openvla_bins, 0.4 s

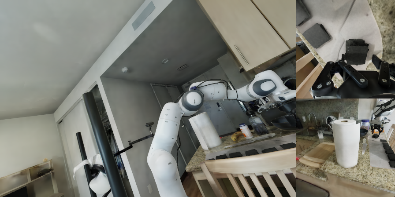R 793 157 610, 38 89 -25, 85 -23 48, 75. Camera 346, -38 -90 22

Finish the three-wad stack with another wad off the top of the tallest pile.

128 128 128 121 128 127 211
